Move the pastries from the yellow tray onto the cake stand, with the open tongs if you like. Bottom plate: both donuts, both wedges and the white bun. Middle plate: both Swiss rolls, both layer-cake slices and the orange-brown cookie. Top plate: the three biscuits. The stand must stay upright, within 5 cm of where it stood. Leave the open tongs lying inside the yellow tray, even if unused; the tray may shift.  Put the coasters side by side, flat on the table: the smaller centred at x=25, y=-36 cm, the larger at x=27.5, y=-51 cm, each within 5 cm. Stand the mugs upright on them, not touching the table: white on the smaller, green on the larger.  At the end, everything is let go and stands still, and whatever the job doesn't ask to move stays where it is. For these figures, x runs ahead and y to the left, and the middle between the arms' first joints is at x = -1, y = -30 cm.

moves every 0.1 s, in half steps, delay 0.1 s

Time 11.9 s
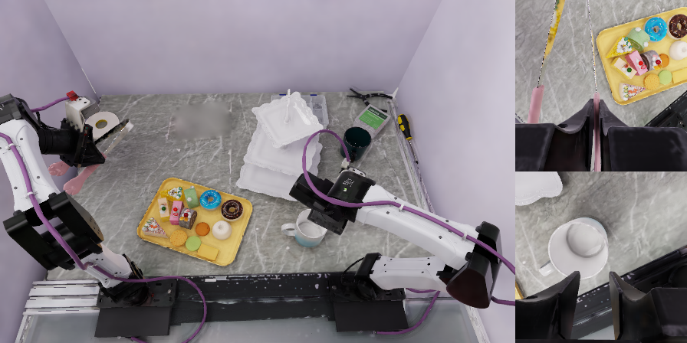C557 R551699337520589542588503453036 L409671365550572549581483444005

R513534489496508498500
R508516497
R510504497
R514502497
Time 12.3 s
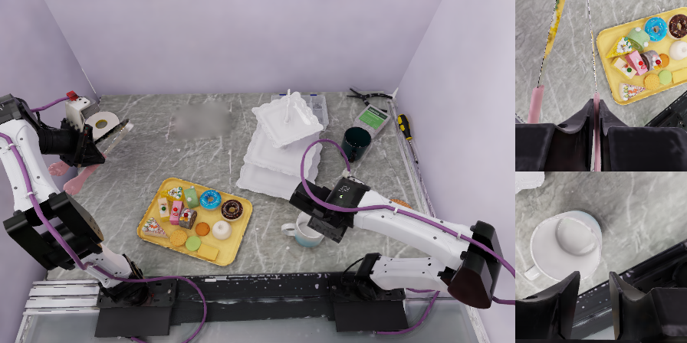C557 R551704335520590539587503450036 L409671365550572549581483444005

R518502495498504494500
R519502493498504494500
R519502493498502494500
R517502493498502494500
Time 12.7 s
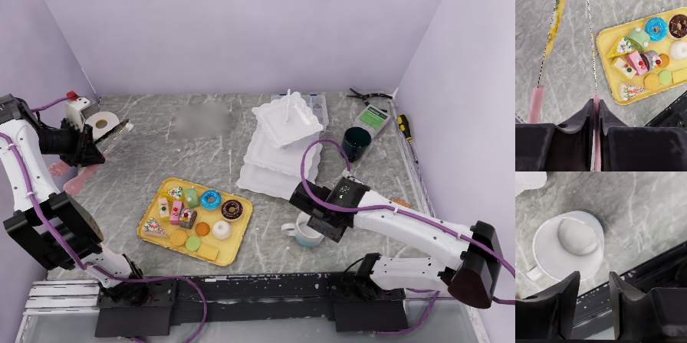C557 R551704335519590539586503449036 L409671365550572549581483444005

R514502495498500494500
R512500497
R508500499
R506500500
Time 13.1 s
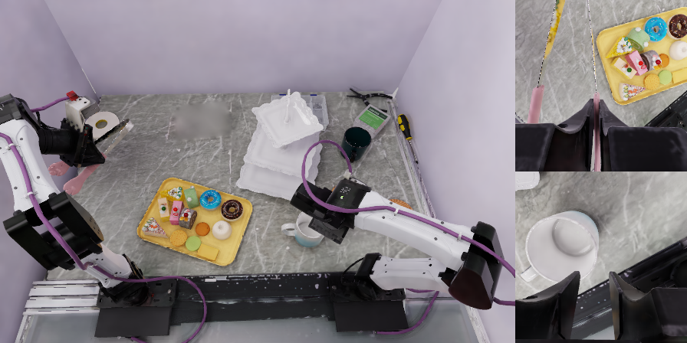C557 R553704334521590538586501449036 L409671365550572549581483444005

hold
hold
hold
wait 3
R503520510
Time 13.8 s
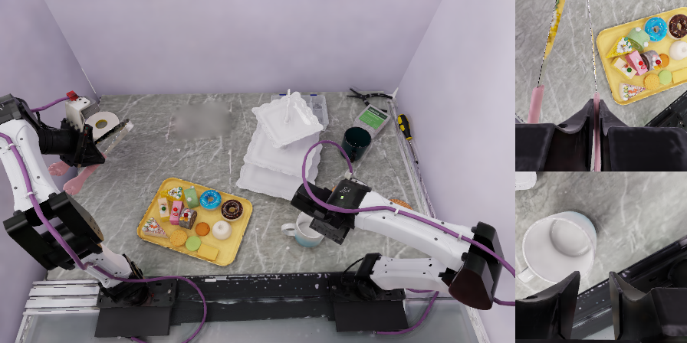C557 R553704334522590538586501449036 L409671365550572549581483444005

R507542517
R507558521500500498500
R498560524
R486544527504496504500
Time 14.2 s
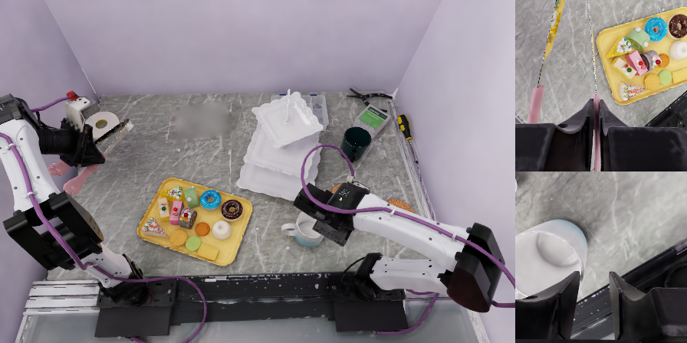C557 R557711334526590536585497447036 L409671365550572549581483444005

R484536525505494508500
R482518521505494508500
R481508517505496508500
R481500513506496506500
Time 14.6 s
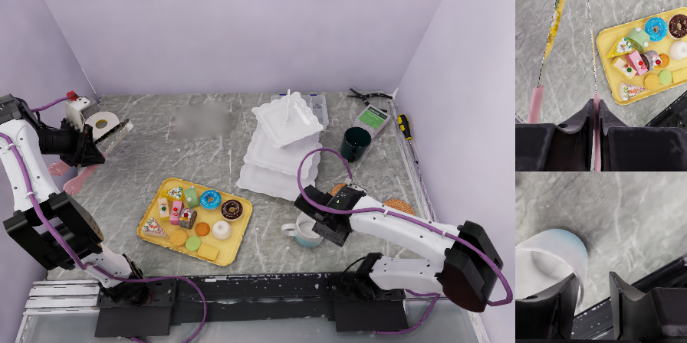C557 R557716336525590536585497447036 L409671365550572549581483444005

R483498511504496506500
R485498509504498504500
R487498509
R487498507
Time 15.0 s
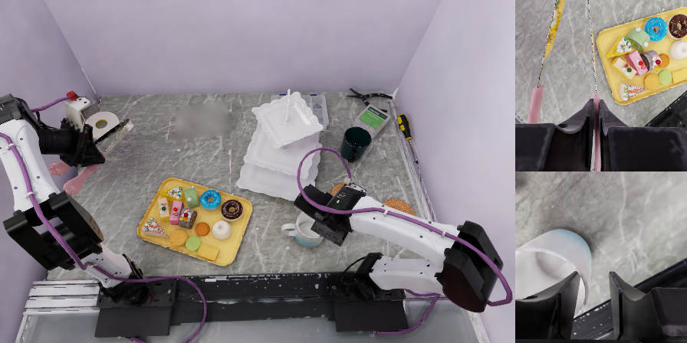C557 R556716337524590537585499448036 L409671365550572549581483444005

R492498505
R494498504
R496498502
hold
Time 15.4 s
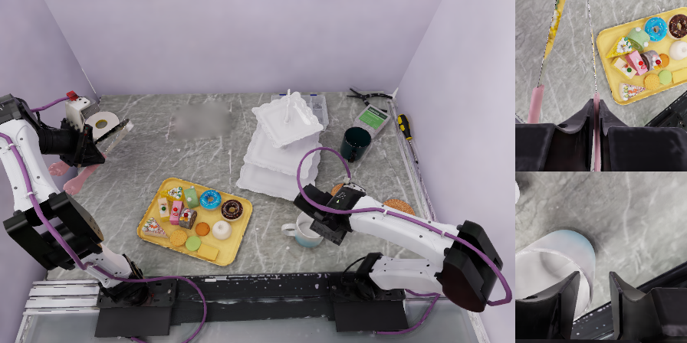C557 R556716337523590538585500448036 L409671365550572549581483444005

hold
hold
hold
hold
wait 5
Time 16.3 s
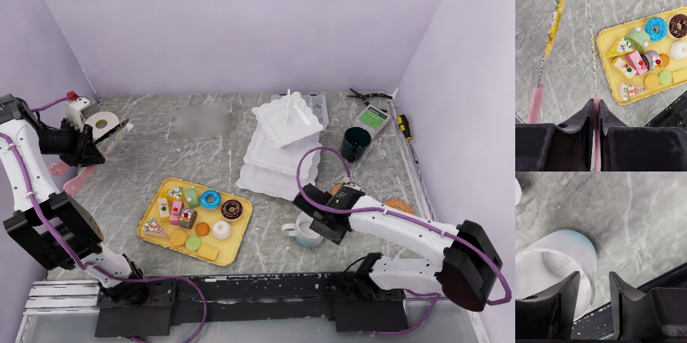C557 R555716338523590538585501448036 L409671365550572549581483444005

hold
hold
R502500498498500500464
R502500498498500500464
R502500498498500500476
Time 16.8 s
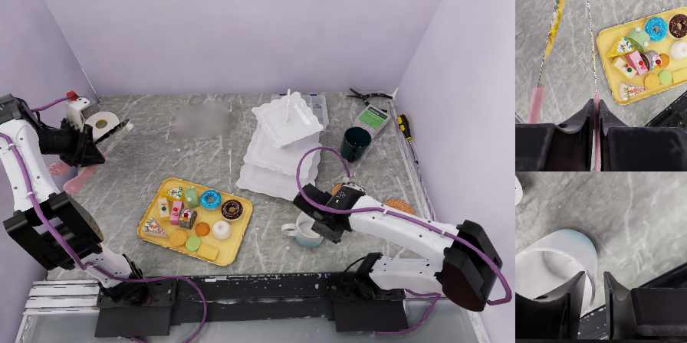C557 R555716338523590538585501448015 L409671365550572549581483444005

R500500500500500502495
R500500500500500502495
R500500500500500502495
R494470504504500506495
R485440507507500511495
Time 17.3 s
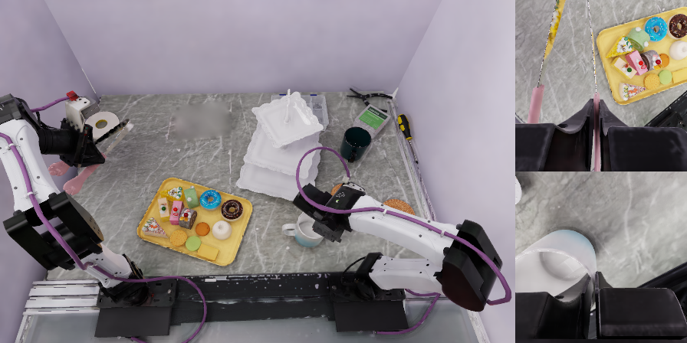C557 R555716338523590538586500448006 L409671365550572549581483444005

R491402507505496510495
R497374510505492510495
R517362511500480506495
R536362507494470502495
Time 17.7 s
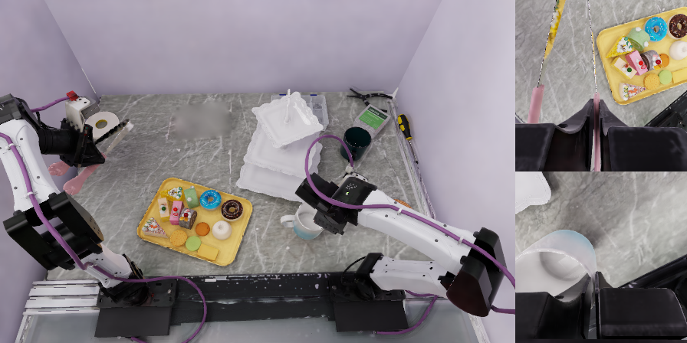C557 R554702340518589542587506451006 L409671365550572549581483444005

R549380512488464495495
R551398518484456493495
R552422536488456493495
R552438554494458496495
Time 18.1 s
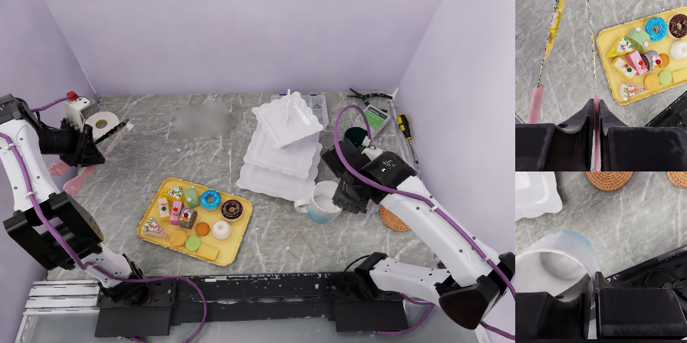C557 R562683344515589542591504460006 L409671365550572549581483444005

R557458570498458498495
R562468585502458500495
R569484603504458504495
R574496620508454507495
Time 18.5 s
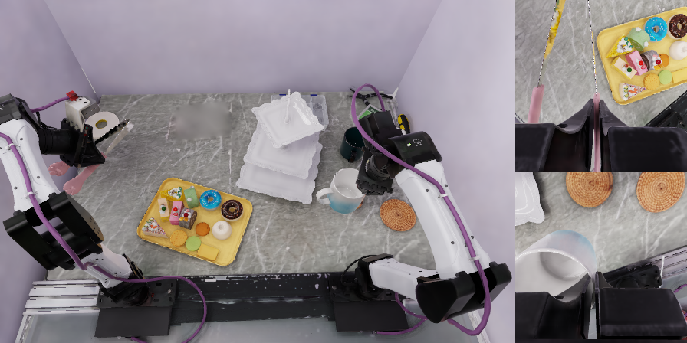C557 R575677352516592537595496469006 L409671365550572549581483444005

R577508632512454507495
R578514638514452507495
R578520640518454505495
R580522640520456505495
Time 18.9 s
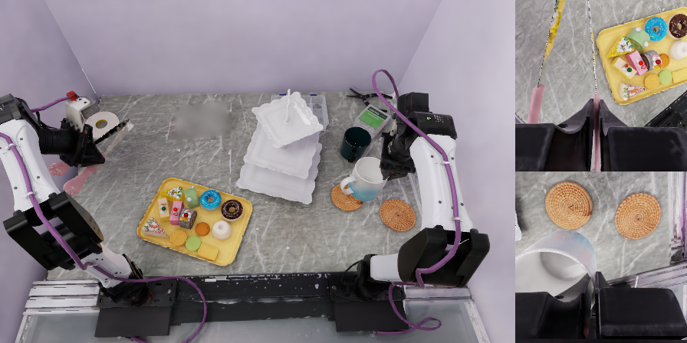C557 R592682365511594532598495480006 L409671365550572549581483444005

R582530638524460506495
R583532636526464506495
R585540634530470504495
R585542634532472504495
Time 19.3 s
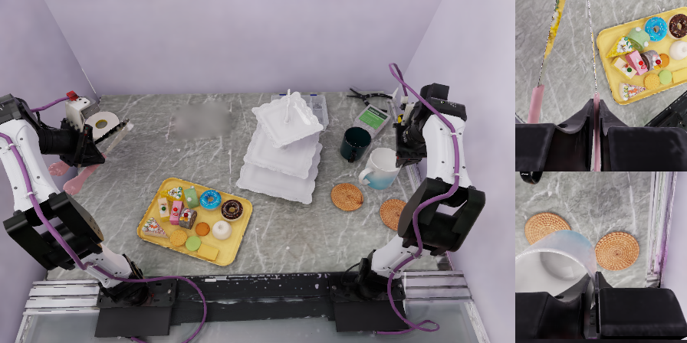C557 R608692382505595532600496494006 L409671365550572549581483444005

R583546632532474504495
R583546632534476502495
R562558609530480504495
R542566585526482506495
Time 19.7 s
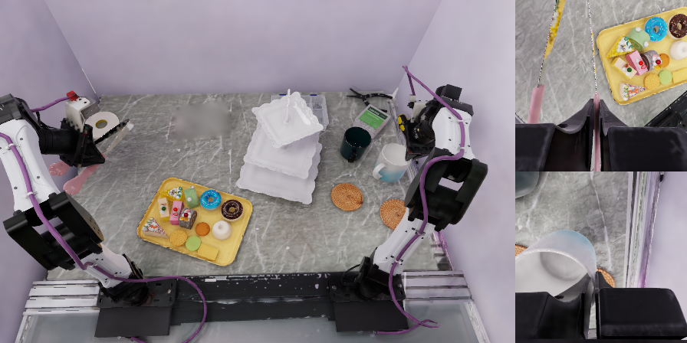C557 R620703394502594535600497501006 L409671365550572549581483444005

R518556561522486508495
R503548546522490508495
R491538535520492507495
R488532527517494509495
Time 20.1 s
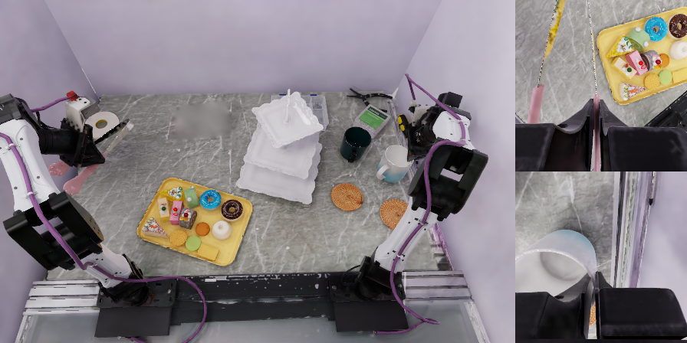C557 R626714399501593537600497505006 L409671365550572549581483444005

R490518529518494507495
R490508529518494507495
R490502527515494509495
R488502523513496509495
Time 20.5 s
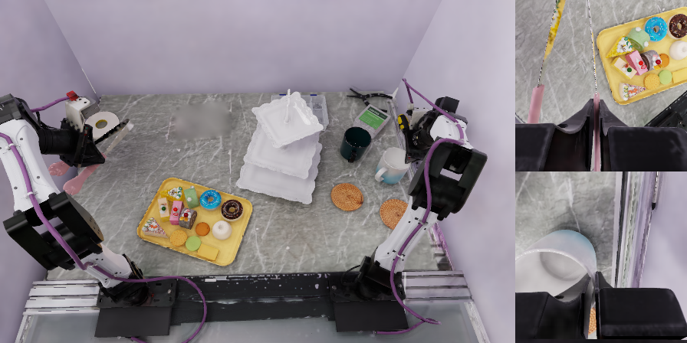C557 R626716400502592539600496505006 L409671365550572549581483444005

R486502521513496509495
R487502519513496509495
R487502517511496509531
R489500511509496509531
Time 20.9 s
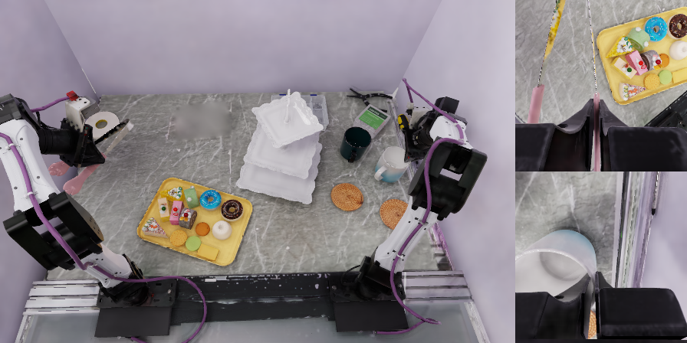C557 R625716401500591542600497506007 L409671365550572549581483444005

R492498505506498506527
R496502500
R498502494
R500500494
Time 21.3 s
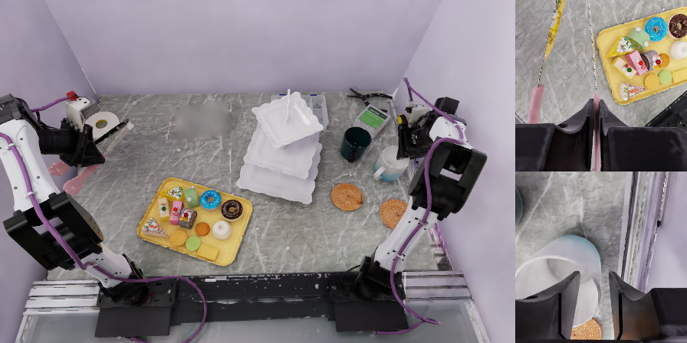C557 R624716403496589546600500508036 L409671365550572549581483444005

R503500492
R500500494
R500500494
R502500494
R502500494
R502500494
R500500494
R502500494
R502500496
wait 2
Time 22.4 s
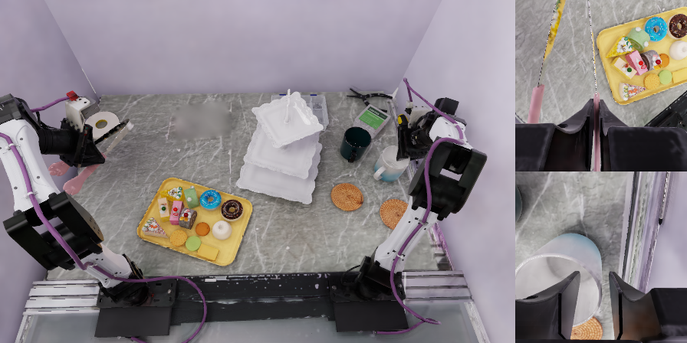C557 R623716403496589545600500508036 L409671365550572549581483444005

hold
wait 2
R504452506504500496500
R507404513510500495500
R488364505508490495500
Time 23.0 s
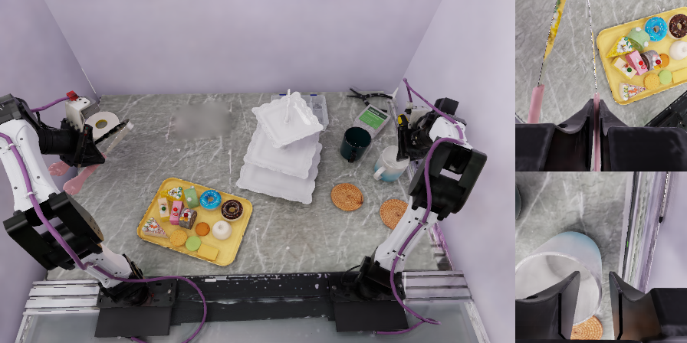C557 R623716402496590543600501508036 L409671365550572549581483444005

R472334502510478495500
R432396473500454500506
R394478442485430507506
R362546432477410510510
